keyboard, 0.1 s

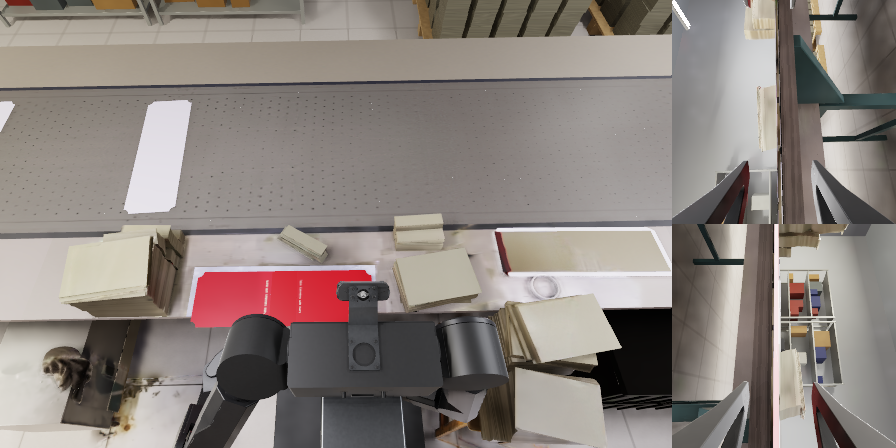R -74 1244 348, -73 -1 69, 2 -100 1, 42. L -248 1250 338, 70 2 71, -2 100 -1, 42. Camera 1249, -1 86 50, 100 1 0

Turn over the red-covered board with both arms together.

R> r1 w7 x1 L> r2 w7
